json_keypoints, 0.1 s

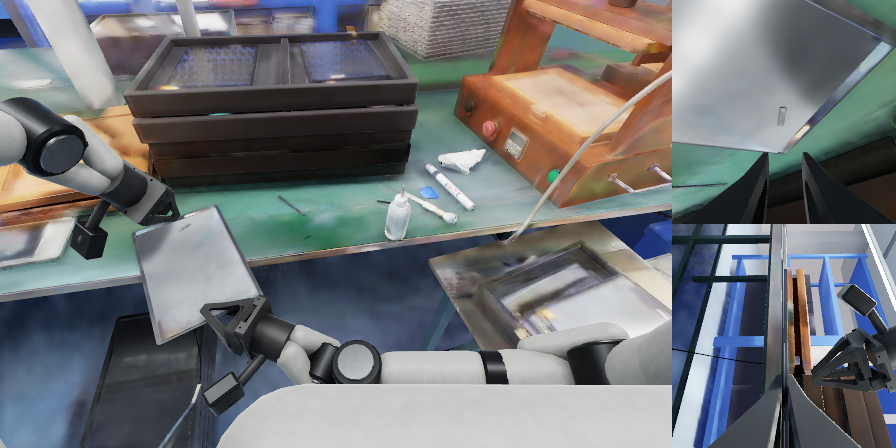R 314 248 2, 38 93 0, 0 0 100, 3. L 471 345 56, 41 -17 -90, 55 83 10, 21. Base. Camera 63 60 450, 70 0 -72, 0 -100 0
{"right": {"points": [268.7, 137.0, 1.3, 314.3, 248.1, -9.8, 314.3, 248.0, 13.3]}, "left": {"points": [421.2, 364.4, 163.9, 481.8, 361.4, 58.4, 459.6, 327.6, 54.4]}, "base": [0.0, 0.0, 0.000]}

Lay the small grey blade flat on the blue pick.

{"right": {"points": [269.2, 136.5, 0.4, 314.6, 247.6, -9.0, 314.5, 247.5, 11.0]}, "left": {"points": [430.5, 360.2, 162.8, 485.3, 359.4, 54.1, 464.0, 325.5, 51.1]}}
